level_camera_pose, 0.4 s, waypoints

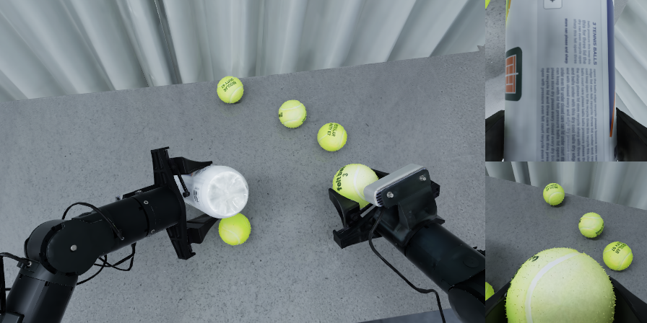R 170 487 187, -38 54 75, 89 0 45, 63. L -52 506 188, 66 55 51, -21 -51 83, 73. Camera 737, 0 91 42, 100 0 0
R542622297462554575589500545063 L487627297566555551479449583073

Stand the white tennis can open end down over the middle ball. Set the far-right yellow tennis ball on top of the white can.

R542620297461552576589500545058 L495623294578542547455485588068
